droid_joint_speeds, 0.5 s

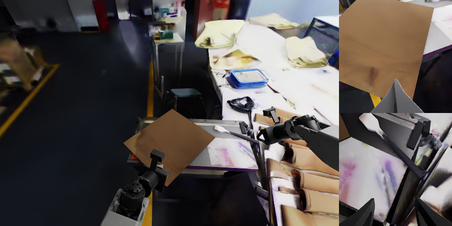R joints -27 -61 39 97 -69 -54 -7, 631 -360 144, 49 18 -85, 34 -94 0, 49. L joints -15 13 -13 -123 2 48 10, 487 95 122, 75 -34 -56, -42 -91 -1, 0. Torso joints -159. Base. Camera 157 61 742, 72 0 -69, 0 -100 0

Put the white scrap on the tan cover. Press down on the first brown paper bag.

[0.00, 0.00, 0.00, 0.00, 0.00, 0.00, 0.00, 0.45, 0.00, 0.00, 0.00, 0.00, 0.00, 0.00, 0.00, 1.00, 0.000, 0.051, 0.010, 0.000]
